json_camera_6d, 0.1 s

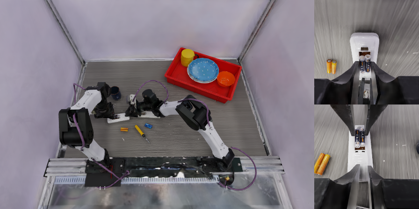R -181 54 1025, -96 23 16, -13 -88 46, 13. L -265 67 1007, -12 52 84, -20 -85 50, 18. Camera 953, -2 -49 -87
{"right": {"position": [-0.181, 0.054, 1.025], "rotation": [-0.247, -0.423, -0.872, -0.133, -0.876, 0.463], "gripper": 0.013}, "left": {"position": [-0.265, 0.067, 1.007], "rotation": [-0.974, 0.107, -0.202, -0.196, -0.845, 0.497], "gripper": 0.018}}

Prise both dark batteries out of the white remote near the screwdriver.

{"right": {"position": [-0.174, 0.077, 1.042], "rotation": [-0.311, -0.459, -0.832, -0.147, -0.842, 0.520], "gripper": 0.014}, "left": {"position": [-0.265, 0.057, 0.986], "rotation": [-0.974, 0.106, -0.202, -0.195, -0.844, 0.500], "gripper": 0.011}}
